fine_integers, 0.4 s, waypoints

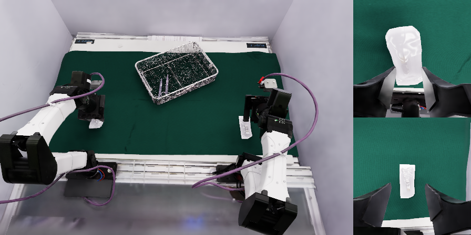R 220 -352 132, 72 -5 -69, -1 -100 7, 64. L 208 308 72, 30 3 -95, 1 -100 -3, 49. Camera -185 -47 869, 45 1 -89, 3 -100 0
22037,-35150,13174,28286,213,12083,6432,20808,30779,7191,-30788,-127,-4657,4891

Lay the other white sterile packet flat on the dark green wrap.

22047,-35148,13185,28273,223,12106,6422,21448,30736,3987,-31108,-13,-4398,3024
